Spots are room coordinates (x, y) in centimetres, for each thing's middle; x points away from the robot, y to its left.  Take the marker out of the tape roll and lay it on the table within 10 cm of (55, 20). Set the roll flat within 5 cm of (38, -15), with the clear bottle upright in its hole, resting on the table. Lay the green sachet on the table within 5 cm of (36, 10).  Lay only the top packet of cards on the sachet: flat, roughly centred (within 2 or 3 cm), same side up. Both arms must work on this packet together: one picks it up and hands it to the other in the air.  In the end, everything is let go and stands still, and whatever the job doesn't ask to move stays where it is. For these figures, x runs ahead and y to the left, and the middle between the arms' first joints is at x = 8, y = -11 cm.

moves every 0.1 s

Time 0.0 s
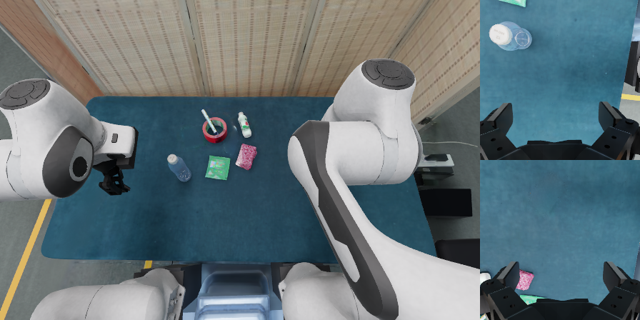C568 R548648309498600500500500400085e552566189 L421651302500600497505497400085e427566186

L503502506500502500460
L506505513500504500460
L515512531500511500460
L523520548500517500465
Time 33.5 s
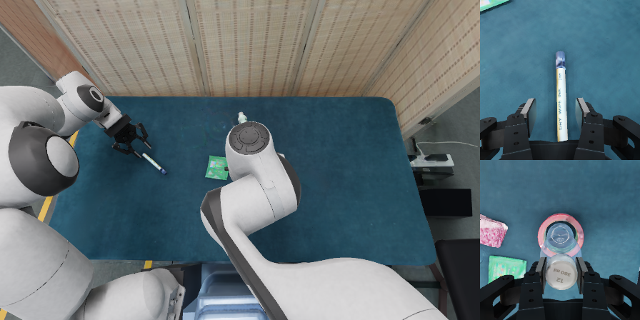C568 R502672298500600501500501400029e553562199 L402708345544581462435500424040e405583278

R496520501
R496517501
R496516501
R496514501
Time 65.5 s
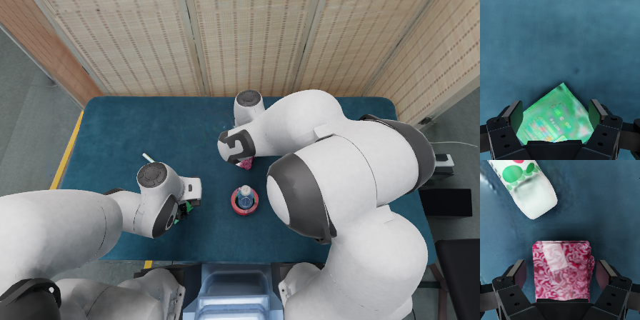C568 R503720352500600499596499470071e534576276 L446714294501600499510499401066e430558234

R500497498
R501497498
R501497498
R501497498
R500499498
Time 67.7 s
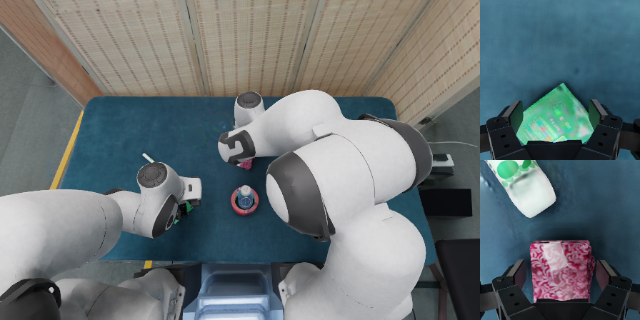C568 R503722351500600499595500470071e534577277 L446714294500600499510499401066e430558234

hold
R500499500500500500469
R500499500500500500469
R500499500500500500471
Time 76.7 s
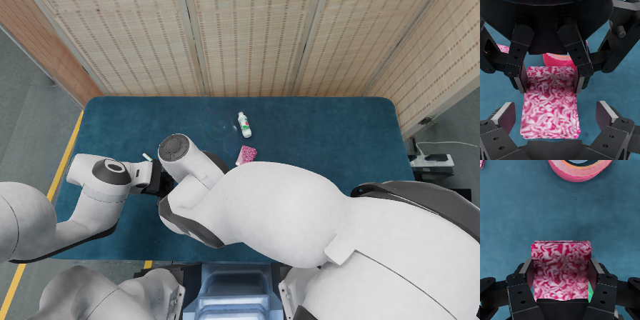C568 R462696304499600500502500400053e533561243 L454693302573568500501498400080e414558227

L497510506501500503500
L497509507501499503500
L497508507502499503500
L497508506501500503500
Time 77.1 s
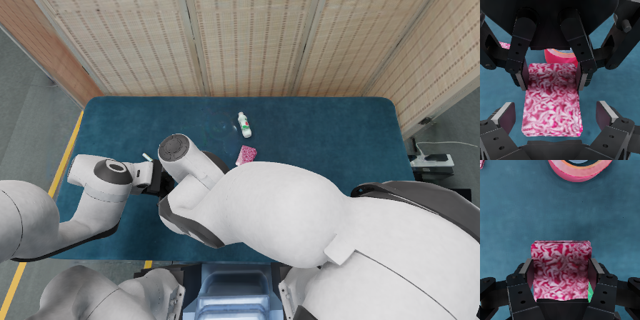C568 R462696304499600500502500400053e533561243 L454694303572569501502499400080e415558228

L498506504501500502460
L499503503500500501460
L499501501500500501460
L500500500500500500460
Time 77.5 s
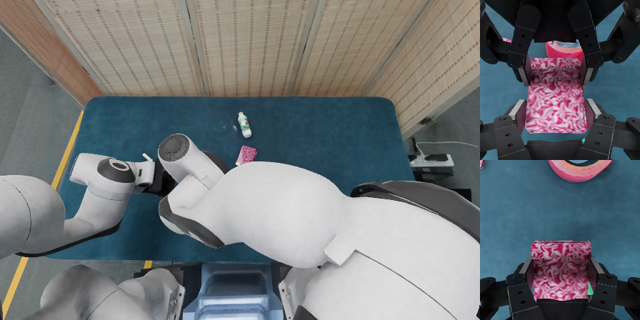C568 R462696304499600500502500400053e533561243 L453696304571571501502500400055e416558231

L500499500500500500460
L500498499500500500460
L500498499500500500460
L500498499500500500460
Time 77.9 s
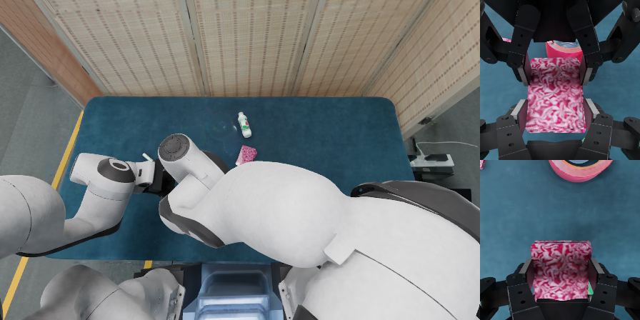C568 R462696304499600500502500400053e532561243 L453696304571571501502500400054e416558231

hold
hold
hold
hold
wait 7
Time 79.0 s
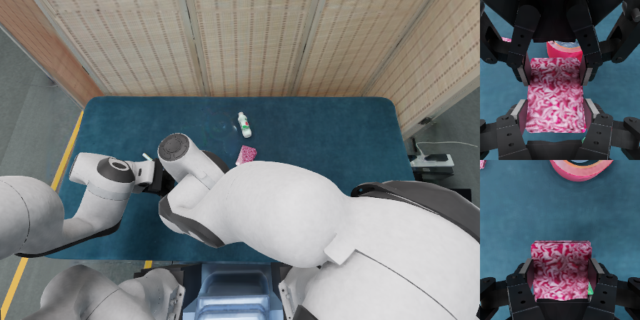C568 R462696304499600500502500400053e532561243 L453696304570571501502500400054e416558230

R500501498 L501500498
R500501498 L501500498
R500501498 L501500498
R500501498 L501500498
R500501498 L501500498
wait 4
R501501500500500500528
R501501500500500500528
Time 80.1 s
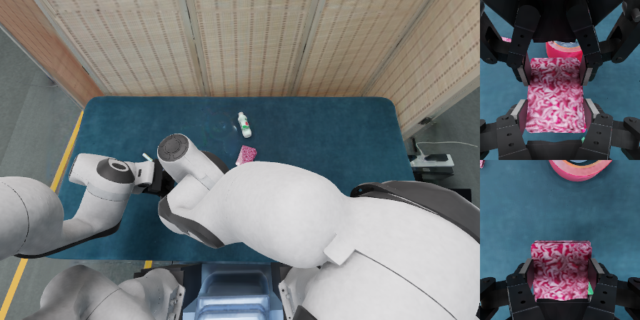C568 R462696304500600500502500400058e532561243 L453696303570571501502500400054e416558230

R501501500500500500528
R500500500500500500519
R500499501500500500511
R500498501
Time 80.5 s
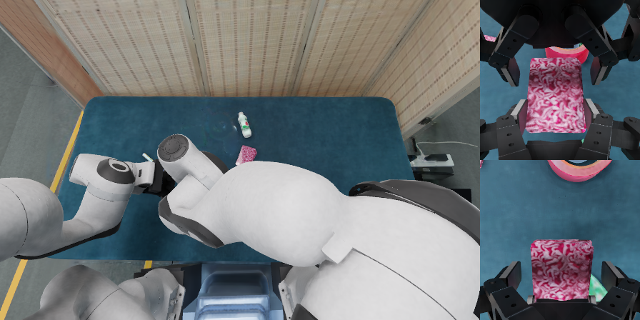C568 R462696303500600500502500400082e532561244 L453695303571571501501500400054e416558229

R500498501
R500498501
R500498501
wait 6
R502492500
R502485500
R517474510
R531465520
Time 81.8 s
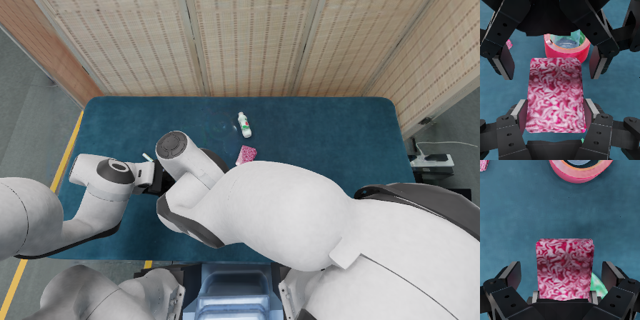C568 R463693305500600500502500400082e534561242 L453696303571571501502500400054e416558230

R552460533 L495503500
R566458542 L490506497
R576460543 L475515490
R579462540 L462523483
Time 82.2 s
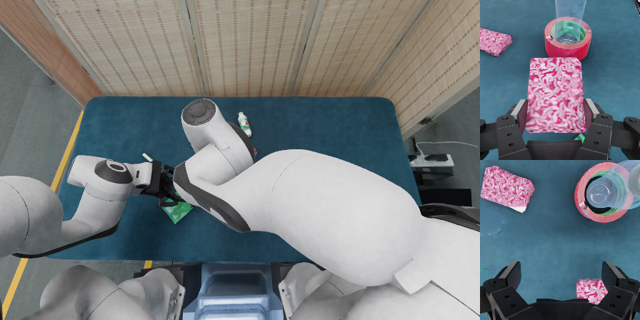C568 R482681319501600500501500400082e542559237 L450697302571571501503499400054e416559232

R582467532 L447533476
R583470527 L439539470
R586474519 L448544473501503500490
R589477514 L460546479501503501490
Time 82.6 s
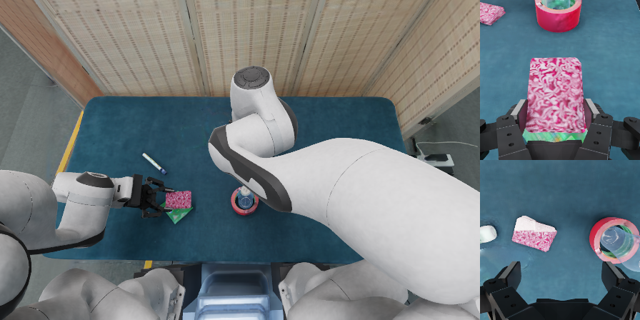C568 R507672329500600499500499400082e550558231 L434707295572570503505499400054e419560242

R592481507 L478542490501504501490
R594484503 L490539497501504502490
R587487498 L497532500500504502490
R580489496 L499526501501503501490
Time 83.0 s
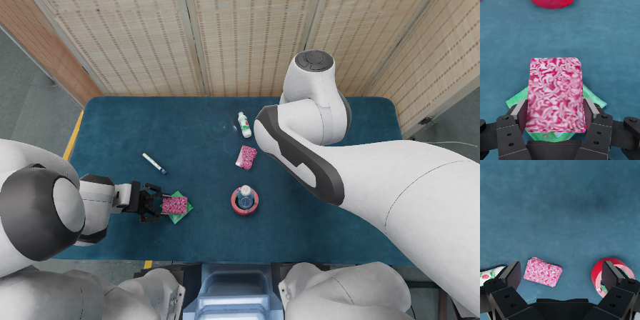C568 R535666333500600499500499400082e556558225 L430716293571570501504498400054e425565257

R558492494 L500517501
R540495494 L500510501
R520498494500497500500 L500505501
R508501494500497500500 L501503501
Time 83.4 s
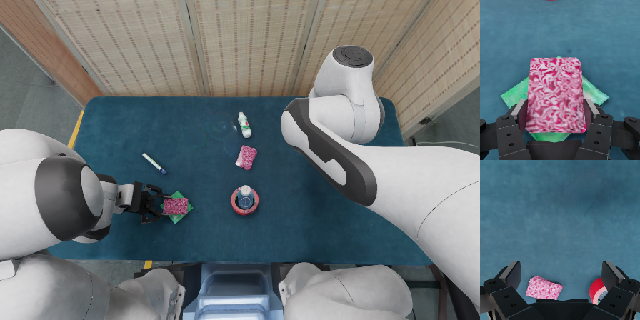C568 R548664332499600500500500400082e558558221 L429719293571571500503497400054e427568262

R503502494 L502502501503501500526
R502502494 L502502501503501500526
R502502494 L502502500502501500526
R502502494 L501502499501501500519
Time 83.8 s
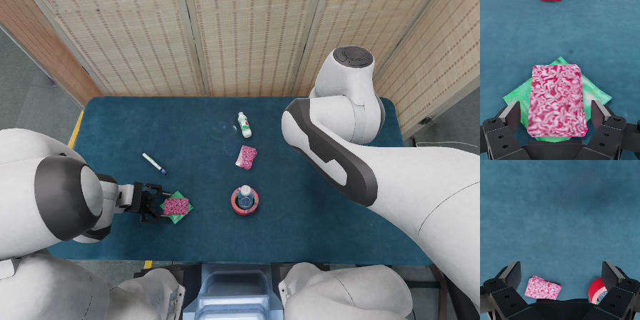C568 R548664332499600499501499400082e558558221 L430719294571570501502500400075e427568262

R502502495 L500502499500500500510
R501501497
hold
hold
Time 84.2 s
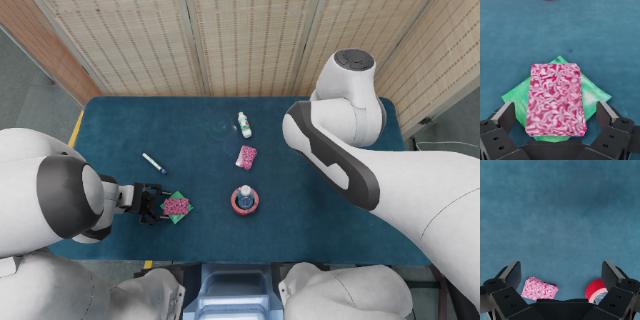C568 R548665331499600499502499400082e559558220 L430720293571570501502500400080e427568263

hold
hold
hold
hold
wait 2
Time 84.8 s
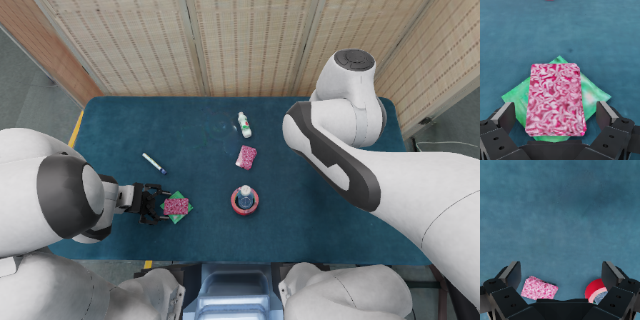C568 R548665331499600499503499400082e559558220 L430720293571570501502500400080e427568262

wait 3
L498494500
L497490500
L491475500
L485461499
L477442500
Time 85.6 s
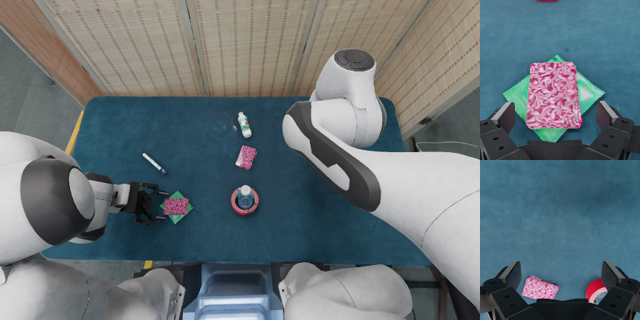C568 R548664331499600500503500400082e559558220 L426716293571571499500498400080e424566257

L472429501
L475428501503497500500
L479432502504496499500
L488448500504496499500e470495407
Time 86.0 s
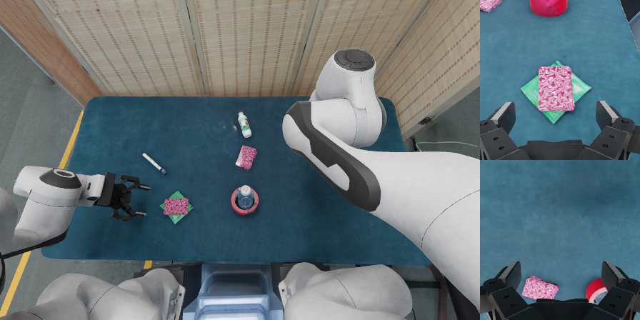C568 R548665331499600500503500400082e559558220 L416698294570571499500498400080e413559233

L496462497503497498500
L503478495
L507490494
L508496494
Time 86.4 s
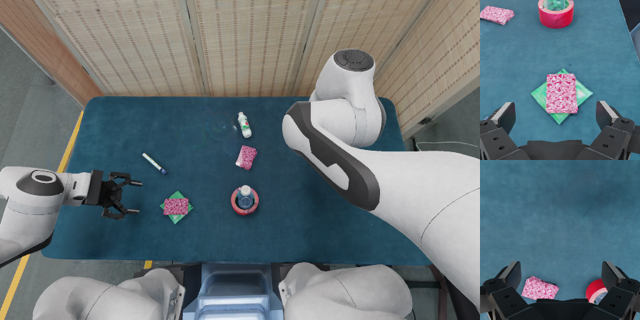C568 R548665331499600500503500400082e559558220 L414691295571570503503501400080e409559221

L507498493
L506499494
L505498494
L504498496
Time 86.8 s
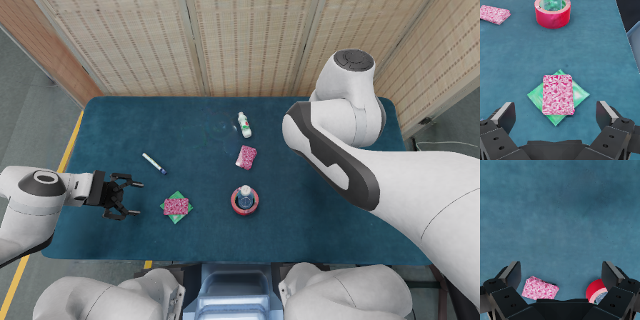C568 R548665331499600500502500400082e559558220 L415691294571570501502500400080e409559220

L503497498
L502498499
hold
hold
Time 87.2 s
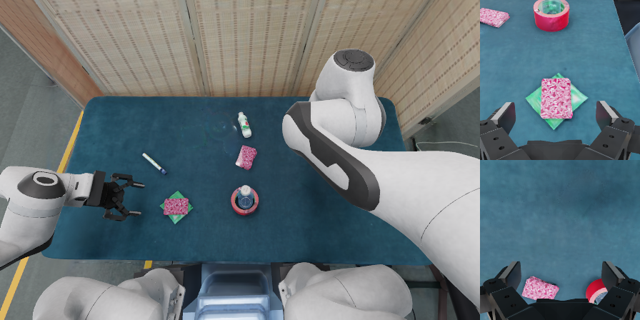C568 R548665331499600500502500400082e559558220 L416690293572570501502500400080e408560218

L498502500
L498502501
L498503501
L498502501
L499502500
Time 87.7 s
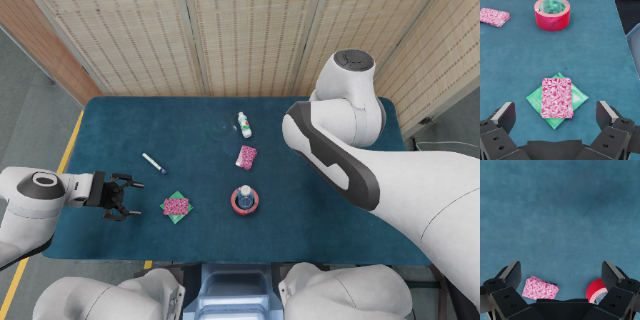C568 R548665331499600500502500400082e559558220 L416690293571570502502500400080e408560218

L499502500
hold
hold
hold
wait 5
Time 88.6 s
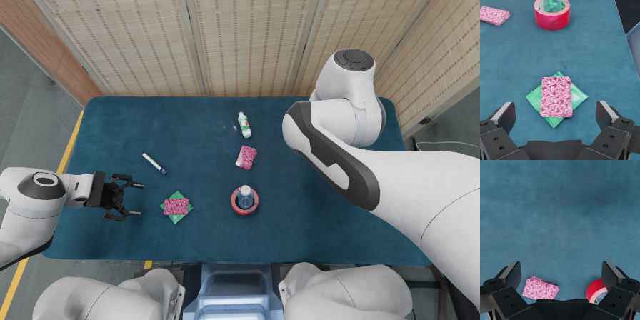C568 R548665331499600500502500400082e559558220 L416690293571570501502500400080e408560218

hold
hold
hold
hold
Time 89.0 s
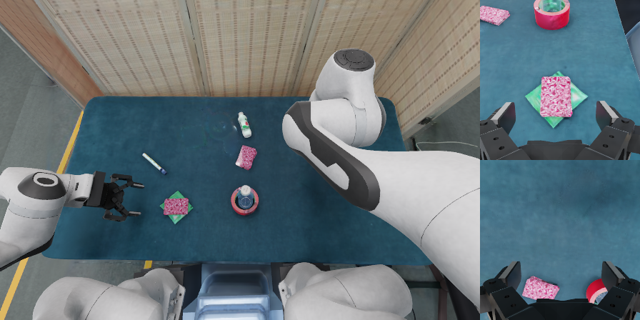C568 R548665331499600500502500400082e559558220 L416691293571570501502499400080e408560218

done
